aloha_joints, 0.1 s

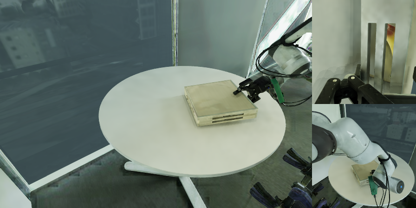R joints -46 59 9 -87 56 116 -47, 608 -244 48, 41 73 -55, 29 47 84, 82. Camera 206 536 570, 69 -46 -56, -58 -81 -5
[-0.799, 1.038, 0.151, -1.512, 0.969, 2.020, -0.820, 0.93]

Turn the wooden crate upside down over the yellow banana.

[-0.801, 1.060, 0.155, -1.480, 0.988, 2.007, -0.829, 0.93]
